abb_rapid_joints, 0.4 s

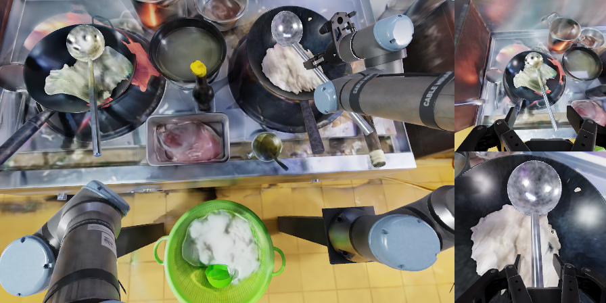R joints -74 -110 -127 -6 95 -11, 581 -345 122, 42 21 -88, 46 -89 1, 58. L joints -45 -54 -111 -86 70 42, 376 455 485, 47 -3 -88, -2 -100 2, 87. Camera 81 -1 823, 26 -4 -97, -5 -100 3
T_ROB_R: MoveAbsJ [-73.8,-110.2,-126.6,-5.9,95.2,-10.7], vmax, fine, tool0;
T_ROB_R: g_MoveTo 58.1;
T_ROB_L: MoveAbsJ [-45.0,-54.1,-110.9,-86.0,69.5,42.3], vmax, fine, tool0;
T_ROB_L: g_MoveTo 87.1;

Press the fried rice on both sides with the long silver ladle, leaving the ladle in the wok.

T_ROB_R: MoveAbsJ [-73.6,-113.5,-125.6,-3.6,95.1,-10.4], vmax, fine, tool0;
T_ROB_R: g_MoveTo 44.1;
